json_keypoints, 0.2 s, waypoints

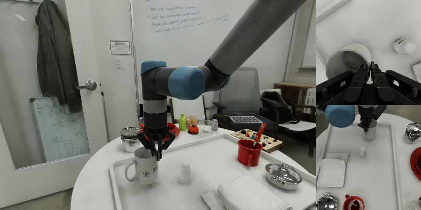R 627 228 125, -1 0 -100, -58 -82 0, 6. Camera 223 434 414, 85 -46 -25, -48 -88 -3
{"arm": {"points": [627.7, 227.4, 244.7, 634.6, 238.2, 124.7, 619.5, 216.8, 124.8]}}

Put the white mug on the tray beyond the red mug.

{"arm": {"points": [629.2, 194.8, 286.1, 635.0, 202.5, 166.1, 622.1, 187.2, 166.2]}}
